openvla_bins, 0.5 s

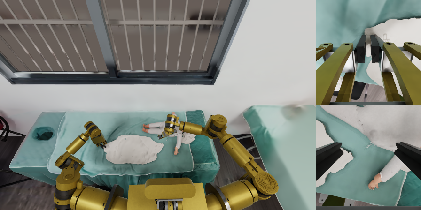R 79 264 1264, 2 29 96, 93 -36 8, 90. L -485 374 1295, -2 62 78, 93 -27 24, 8. Camera 1286, 1 -62 -78

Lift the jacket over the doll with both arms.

115 153 125 129 138 176 255 128 128 128 128 128 128 0
